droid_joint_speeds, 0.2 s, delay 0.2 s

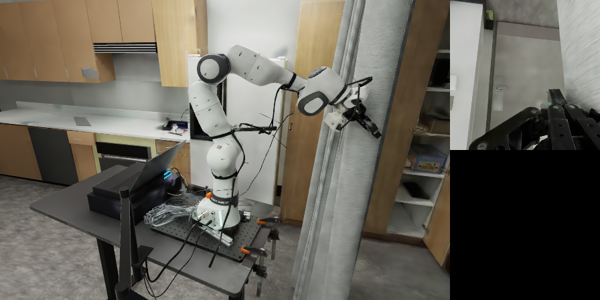R joints 9 -25 12 -143 22 167 -18, -546 -196 467, -69 -27 -67, 35 -94 2, 0. Camera -425 909 763, 40 -85 -35, -90 -43 0

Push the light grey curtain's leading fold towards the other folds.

[-0.09, 0.07, 0.31, 0.09, -0.13, 0.01, 0.28, 1.00]
